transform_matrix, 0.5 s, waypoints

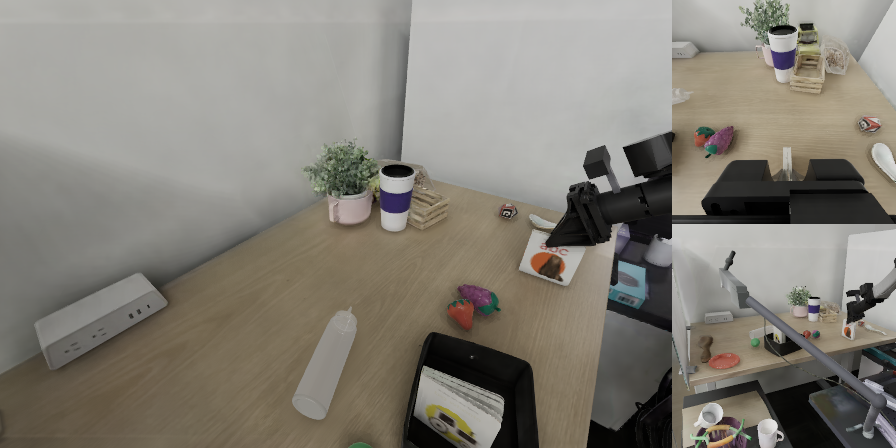R 471 -123 89, 81 1 -59, 0 -100 -1, 11. Camera 491 513 450, 55 -64 -53, -77 -63 -4
matrix: 0.589 0.004 0.808 0.471 -0.007 -1.000 0.010 -0.123 0.808 -0.012 -0.589 0.089; gripper: 0.011

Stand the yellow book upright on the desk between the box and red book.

gripper: 0.051
